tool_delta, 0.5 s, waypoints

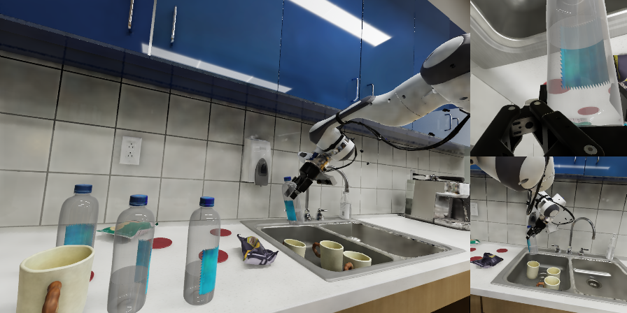R 243 98 829, -60 80 -6, 9 -1 -100, 67. Camera 271, -1 -6 100, 100 -8 0

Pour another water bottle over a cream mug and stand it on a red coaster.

R359496588502480501460
